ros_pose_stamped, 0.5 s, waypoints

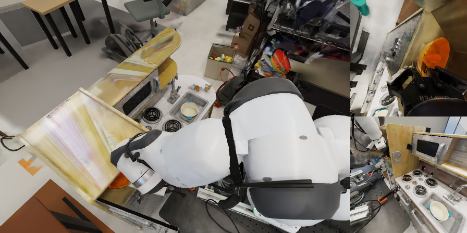R 494 250 207, 44 25 -86, 76 42 51, 27. Camera 197 365 1027, 34 -46 -82, -81 -59 0
pose: {position: {x: 0.4944, y: 0.2497, z: 0.2070}, orientation: {x: 0.491, y: 0.831, z: 0.226, w: 0.133}}
gripper: {position: 0.0268}

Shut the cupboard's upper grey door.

pose: {position: {x: 0.4747, y: 0.2410, z: 0.2379}, orientation: {x: 0.491, y: 0.830, z: 0.228, w: 0.133}}
gripper: {position: 0.0263}
